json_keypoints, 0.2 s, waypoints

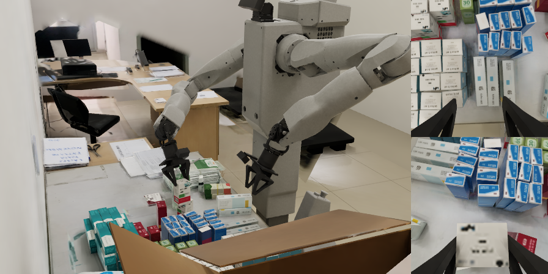R 524 222 183, -13 60 -79, 98 22 1, 50. L 339 450 231, 49 -2 -87, -3 -100 0, 52. Camera 960 1702 925, -32 -88 -34, -94 34 0
{"right": {"points": [539.5, 149.6, 277.4, 489.9, 214.5, 182.7, 558.3, 229.8, 183.3]}, "left": {"points": [280.8, 451.7, 336.2, 338.1, 413.9, 231.4, 340.0, 485.6, 231.1]}}

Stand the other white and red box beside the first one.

{"right": {"points": [515.1, 173.5, 261.4, 466.7, 238.8, 167.3, 529.8, 253.6, 167.5]}, "left": {"points": [280.7, 451.7, 336.0, 338.0, 413.8, 231.3, 339.9, 485.9, 231.0]}}
